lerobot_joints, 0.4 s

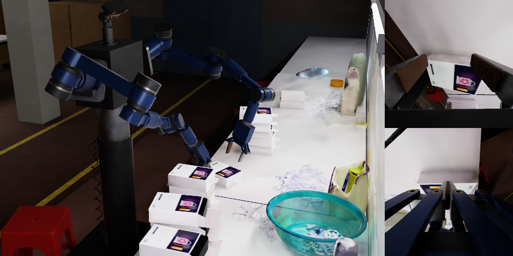R joints -23 77 -89 -134 -36 40, 381 60 92, 21 53 -82, -91 41 4, 0. L joints 14 74 -38 69 -81 85, 456 223 87, -30 -3 -95, 88 -41 -26, 70. Camera 934 -1679 946, -32 88 -34, 94 34 0
{"right_j1.pos": -23.2, "right_j2.pos": 76.9, "right_j3.pos": -88.7, "right_j4.pos": -134.2, "right_j5.pos": -36.2, "right_j6.pos": 40.0, "right_grip.pos": 0, "left_j1.pos": 14.0, "left_j2.pos": 74.0, "left_j3.pos": -37.7, "left_j4.pos": 69.2, "left_j5.pos": -81.2, "left_j6.pos": 84.8, "left_grip.pos": 93}

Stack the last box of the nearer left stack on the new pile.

{"right_j1.pos": -25.1, "right_j2.pos": 78.2, "right_j3.pos": -86.3, "right_j4.pos": -135.6, "right_j5.pos": -35.1, "right_j6.pos": 39.2, "right_grip.pos": 0, "left_j1.pos": 15.3, "left_j2.pos": 75.6, "left_j3.pos": -35.3, "left_j4.pos": 69.4, "left_j5.pos": -80.4, "left_j6.pos": 86.1, "left_grip.pos": 93}
